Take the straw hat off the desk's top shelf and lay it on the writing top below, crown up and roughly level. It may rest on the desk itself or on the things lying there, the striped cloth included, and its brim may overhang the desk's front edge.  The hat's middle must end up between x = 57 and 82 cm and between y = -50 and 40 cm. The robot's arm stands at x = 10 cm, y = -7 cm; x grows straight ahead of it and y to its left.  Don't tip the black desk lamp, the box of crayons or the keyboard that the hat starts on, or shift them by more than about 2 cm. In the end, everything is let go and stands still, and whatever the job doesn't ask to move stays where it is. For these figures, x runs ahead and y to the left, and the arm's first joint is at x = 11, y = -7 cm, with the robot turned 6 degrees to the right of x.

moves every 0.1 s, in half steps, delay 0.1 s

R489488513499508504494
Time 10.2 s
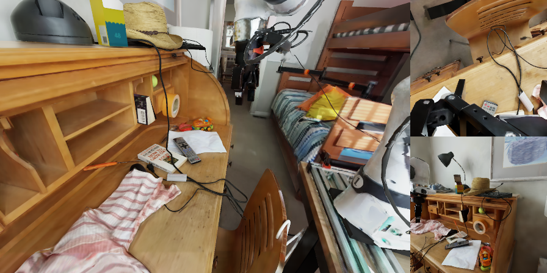C528 R535540376509598484441492419089e627434328

R477478523500514506494
R456460544500526513489
R440444559498534518494
R427432573496542522489
R419428581496546522494
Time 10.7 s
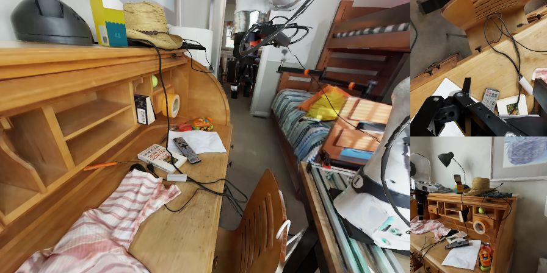C528 R531534381501599484433489426076e627434328

R416426586494550523489
R411426587494550523494
R410426589494550523489
R410426589494550521494
R410426589494550521489
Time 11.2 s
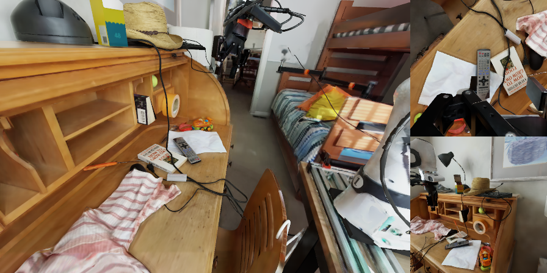C528 R517520396480597485417476449060e622434331

R410426589496550522494
R410426589496550524489
R410426589496550524494
R412424589494550523489
R412424591494550523494
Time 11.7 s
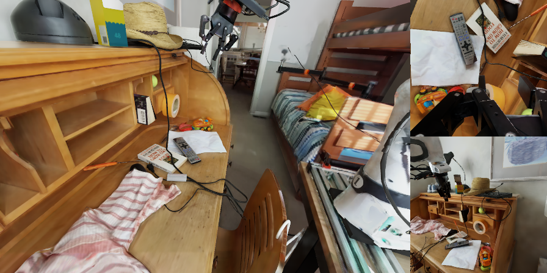C528 R502507411462592493411462477044e616434335

R413426592494548523489
R414428590494546523494
R421436582494542521500
R428442574495538519500
R443456558495530515500
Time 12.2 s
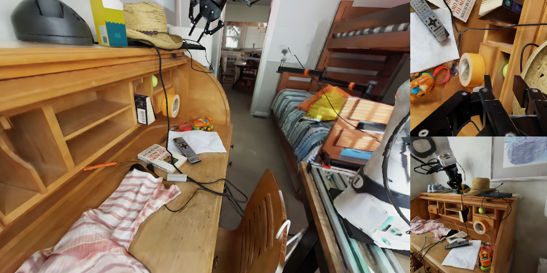C528 R489493426449586505414449503033e609435339

R453464547495524513500
R469476533495516509500
R479484522496510505500
R486490514497506503500
R490492511
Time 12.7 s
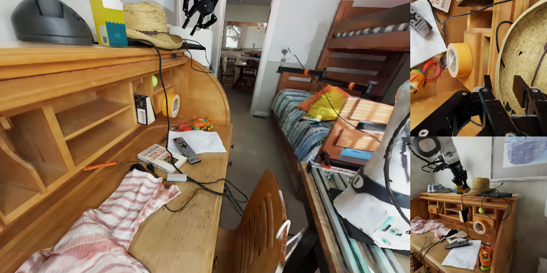C528 R484489432446583510418445513033e605437342

R490494509
R490494509
R491496507
R494498504
hold
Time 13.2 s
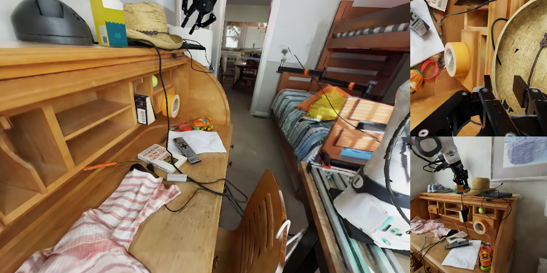C528 R482488433445583510418444514033e604437342

hold
hold
R503500497
R503500497
R503500497
R503500497
R503500497
R503500497
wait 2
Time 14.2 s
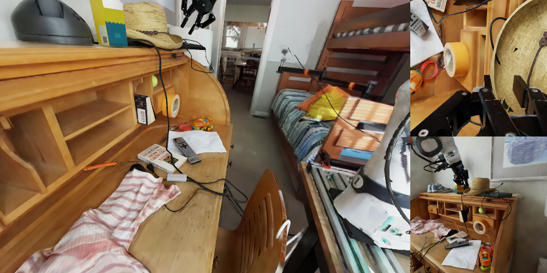C528 R482488433445583510418444515033e603437343

hold
R494514504500502500500
R485530512499506502500
R473550516499510502500
R462566522501512503500
R458568523503510503500
R456564516503508503500
R462550510503506503500
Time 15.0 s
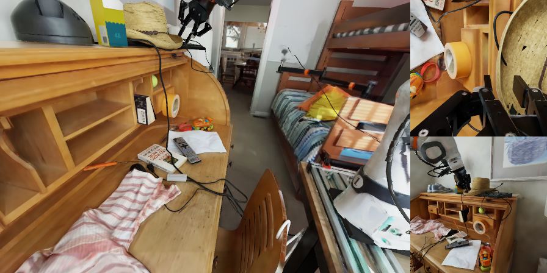C528 R478496436446583511419445519033e599439345

R468534506
R478518503
R485508501
R487502500503502503468
R487502500503502503468
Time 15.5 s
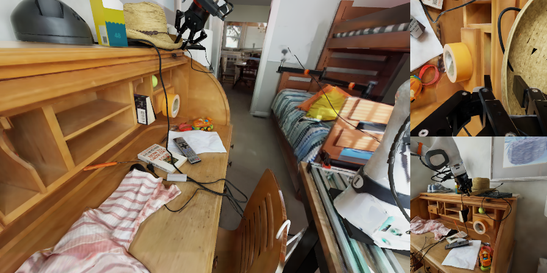C528 R476502437446583511419445520031e596440346

R487502500503502503471
R487502500503502503481
R489502500504500501491
R494506500502500501495
R496506499502500501495
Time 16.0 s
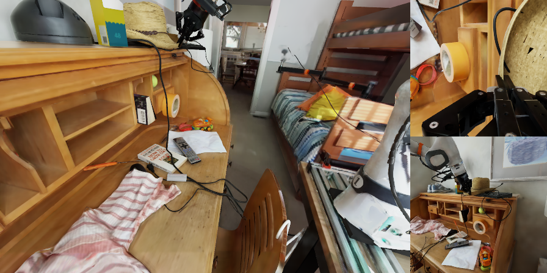C528 R474501437445583512420444520005e596440346

R498506499500500500495
R498506499
R501506498
R501506498
R501506498
R501498498
R501490498
R503472499
R503454497
R512432496
R523416496
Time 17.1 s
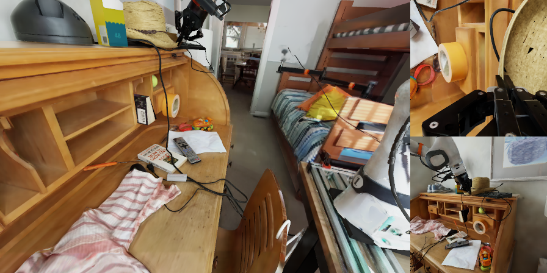C528 R473500437444582513421443520005e596440346

R535416491
R545420493
R546438496500500494496
R543452499500500494496
R535468502500500494496
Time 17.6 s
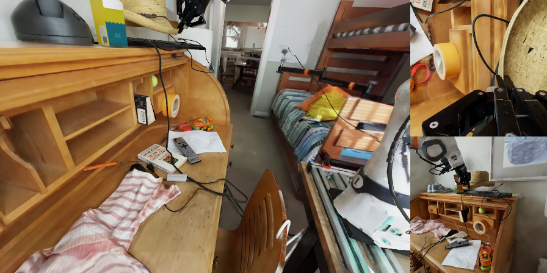C528 R475489436443581513422441520005e599439345

R531478503500500494496
R528482504501500492496
R526484503501500492496
R526484503500500494496
R524482504500500494496
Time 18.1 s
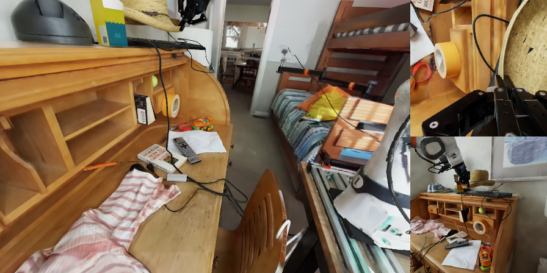C528 R476487435443581513421442520005e600438344

R522482504
R514484503
R506492500
hold
R497504501
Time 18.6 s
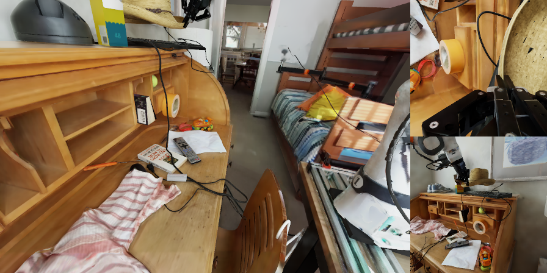C528 R480485436445582513420443520005e601438344

R497504501
R497504501
R497504501
R497504501
R497504501
R497504501
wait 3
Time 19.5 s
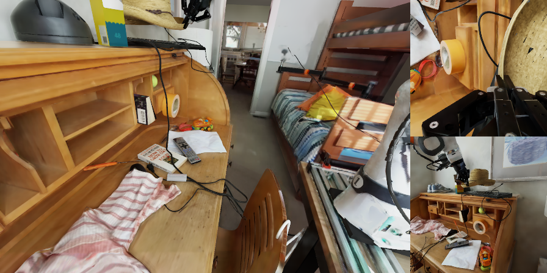C528 R480485436445583512420444520005e601438344

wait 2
R520496497502498501496
R543494492501494503496
R581492482501490503496
R612490473501484503496
R643488458501480504496
R658486447498476506496
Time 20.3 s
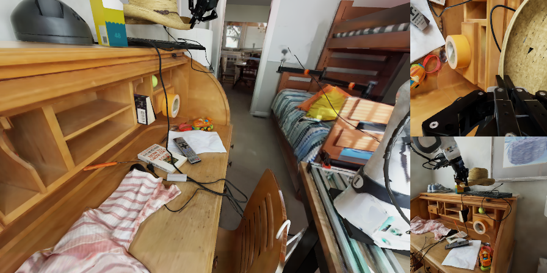C528 R488484437446583513419444517005e607437341

R666486437497476508496
R665488432495474507496
R662496429497474509496
R657502431497474509496
R652520434497474509496
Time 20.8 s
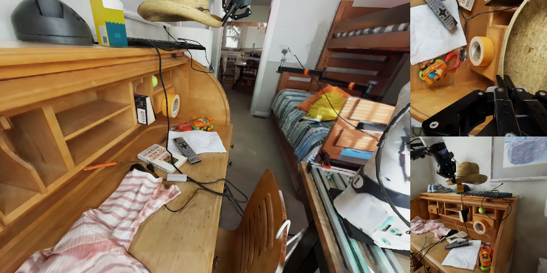C528 R517481432445583506417444507005e626434332

R648536437497474509496
R634566442499474508496
R619588447499476508496
R590618456500480506496
R566636464500482506496
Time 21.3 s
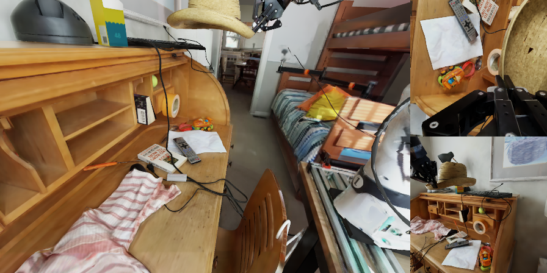C528 R544490426442582498418442497005e641436323

R534646476502486507496
R511652487504490508496
R490650492502494507496
R477650498502496507496
R471650504502498507496
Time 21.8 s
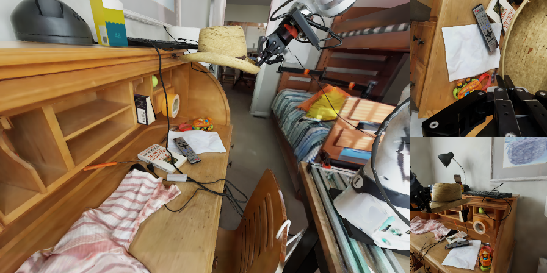C528 R551518424443582494419442492005e643437325

R469652508502498507496
R473654511
R476654515
R477656515
R479656518
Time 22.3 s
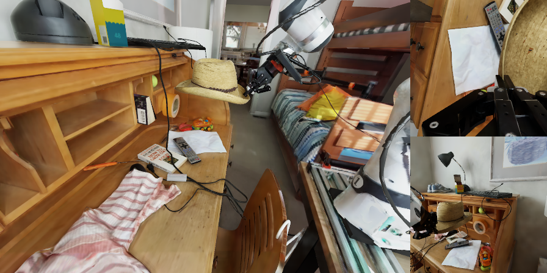C528 R546545424440580493421440492005e630435337

R482658521
R482660527
R482656532505500498496
R482654532
R481644529504498501496
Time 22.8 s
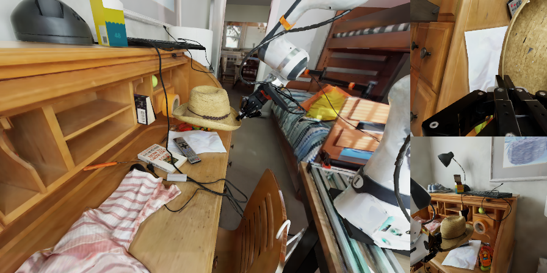C528 R543573425440579493421439493005e604439349

R482634525
R485618522504498506495
R490602522504500508495
R491580520503500510495
R493566519503502510495
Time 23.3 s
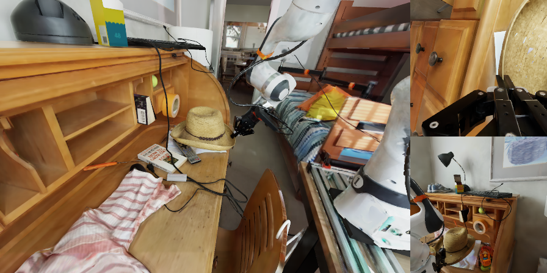C528 R540597426440579492421439492005e582451358

R493546519504502508495
R494532517505502508495
R493516512504502506495
R494506511504502506495
R497498509504502506495
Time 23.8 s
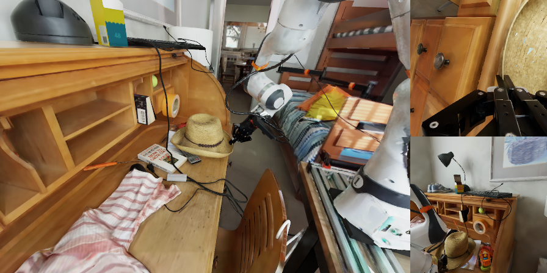C528 R540605428439579492422438491005e576458363

R497496508504502508495
R499496508504502508496
R500496506504502508496
R501498504502502505496
hold
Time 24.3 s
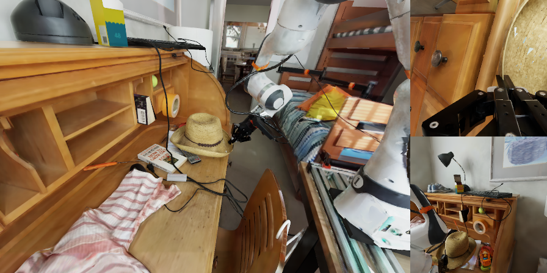C528 R539605429437577493423437491005e576458364

hold
hold
hold
hold
hold
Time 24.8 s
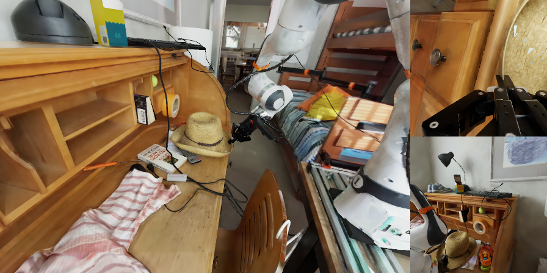C528 R539605429436577494424436491005e576458364

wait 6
R500498500500500500517
R500498500500500500517
R500498500500500500516
R500498500500500500506
hold
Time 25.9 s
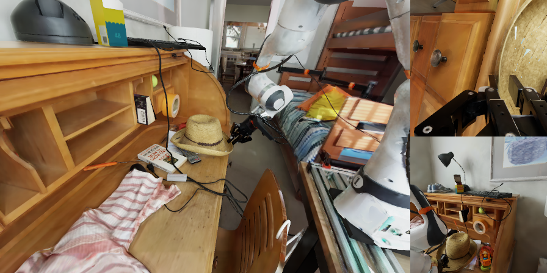C528 R539605429436577494424436491022e576458364

hold
hold
hold
hold
hold
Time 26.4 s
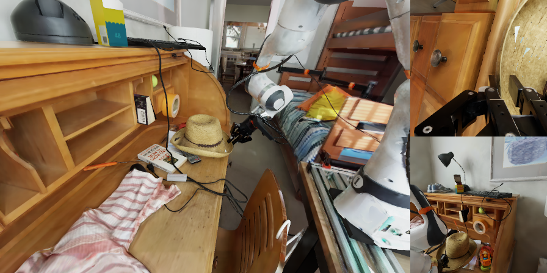C528 R539605429436577494424436491022e576458364

hold
R508490501
R515482501
R529464502500500500507
R545448499500500500507
R559430496499498497526
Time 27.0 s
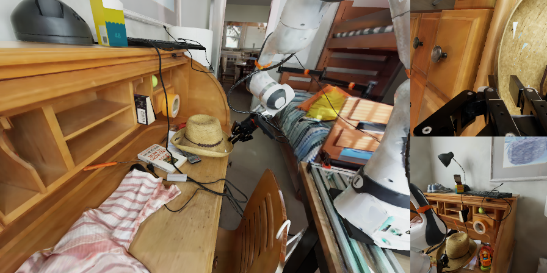C528 R541603430436577495424436491026e578457364

R566418494498498499520
R562418493496498499539
R557422491496500499530
R543440488496500499538
R532454488496500499528
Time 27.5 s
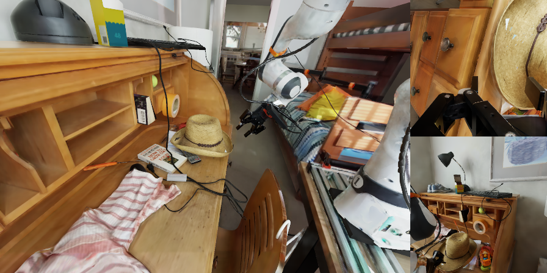C528 R552590432436576495424435490065e588448360

R521474489497500497519
R515488493496500494510
R513496494496500494500
R511500498496500492500
R511502500498500493500
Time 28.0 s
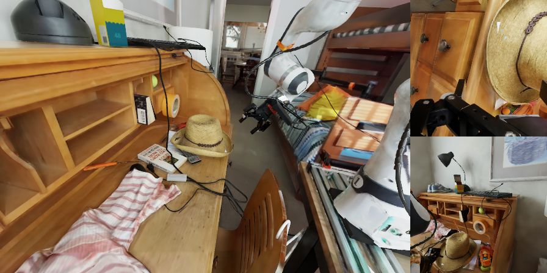C528 R554585430434575495425434491089e594445357

R511502500498500493500
R508500501
R506500502
hold
hold
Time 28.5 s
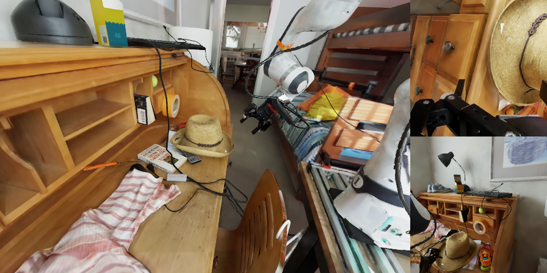C528 R555585430436577494424436491089e594444357

hold
hold
hold
hold
hold
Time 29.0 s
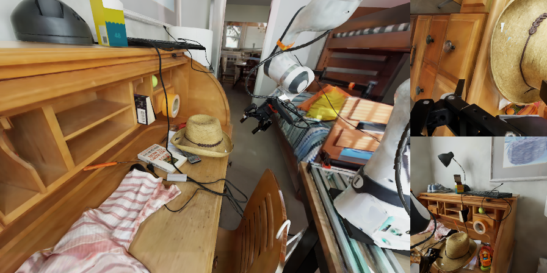C528 R555585430436577494423436491089e594444357

hold
hold
hold
hold
hold
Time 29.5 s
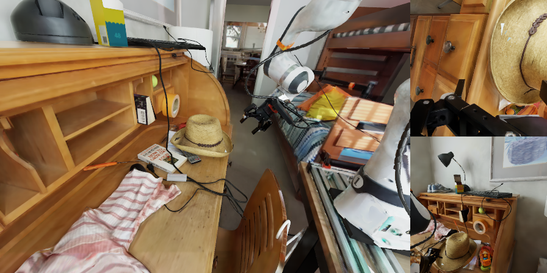C528 R555585430437577494423436491089e594444357

hold
hold
hold
hold
hold
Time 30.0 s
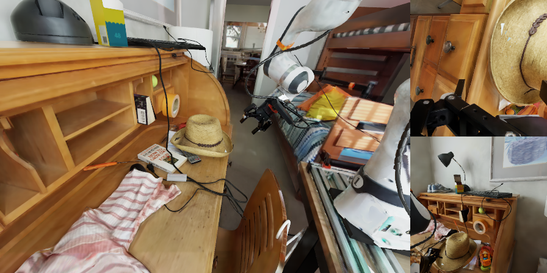C528 R555585430437577494423436491089e594444357

done
